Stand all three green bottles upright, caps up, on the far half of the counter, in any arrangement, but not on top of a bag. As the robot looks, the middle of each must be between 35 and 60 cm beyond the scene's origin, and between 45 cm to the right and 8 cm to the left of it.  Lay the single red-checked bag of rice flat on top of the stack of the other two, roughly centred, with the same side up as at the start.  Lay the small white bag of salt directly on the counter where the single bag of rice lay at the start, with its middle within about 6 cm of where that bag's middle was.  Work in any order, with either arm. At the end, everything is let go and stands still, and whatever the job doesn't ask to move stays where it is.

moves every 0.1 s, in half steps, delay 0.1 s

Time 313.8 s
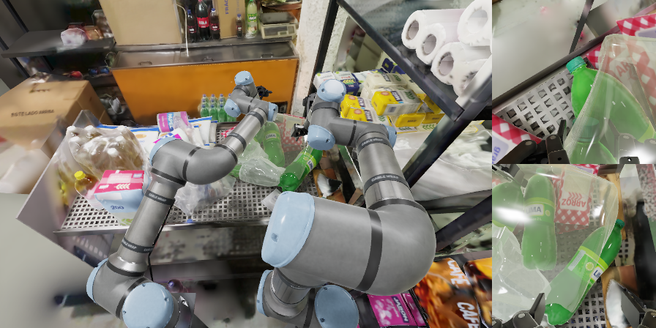C549 R557669428500594535600500499088 L516709503529594518585483450048

L502504504
L502504504
L502504504
L504504504
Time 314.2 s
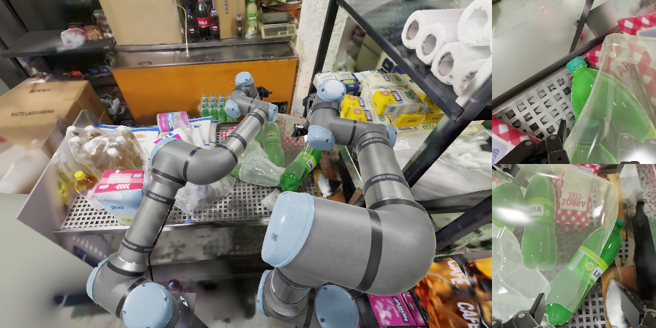C549 R557669428500594535600500499088 L516710503529594518585483450048

L502502504
hold
L502500502502498500460
L500498502502498500460
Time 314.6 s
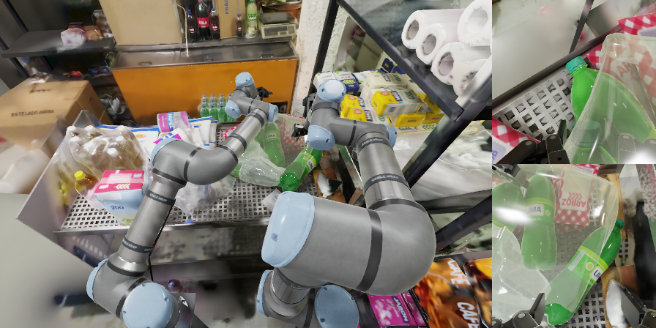C549 R557669428500594535600500499088 L517710503529594518585483450048

L500498502500498500460
hold
L500494500500500500466
L500494500500500500468
